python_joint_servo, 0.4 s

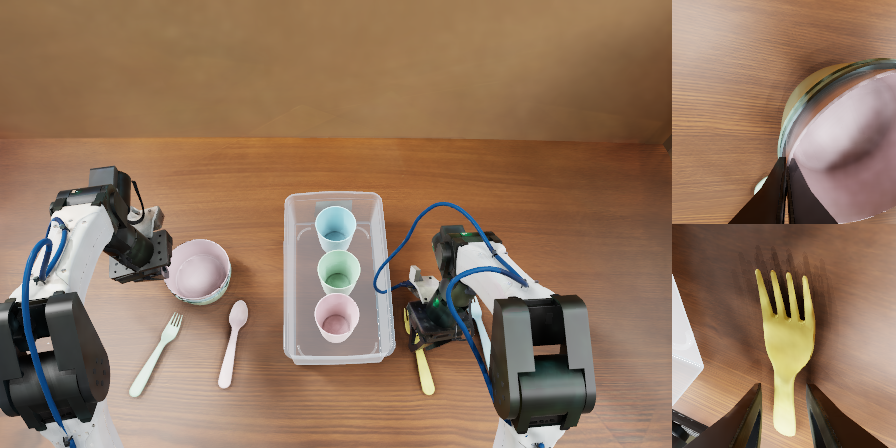R joints 4 117 75 -65 -16 -13, 284 -184 19, -32 26 -91, 16 -93 -32, 30. L joints 8 121 96 -65 11 -1, 402 278 71, 2 -20 -98, 19 -96 20, 3. Camera 37 -8 933, 48 -2 -88, -1 -100 2
right.servo_j([0.068, 2.048, 1.300, -1.130, -0.275, -0.231])
right.gripper.move(0.030)
left.servo_j([0.146, 2.113, 1.668, -1.126, 0.195, -0.019])
left.gripper.move(0.003)

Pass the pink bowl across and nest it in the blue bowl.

right.servo_j([0.070, 2.062, 1.287, -1.108, -0.278, -0.220])
right.gripper.move(0.000)
left.servo_j([0.147, 2.112, 1.668, -1.126, 0.195, -0.018])
left.gripper.move(0.040)
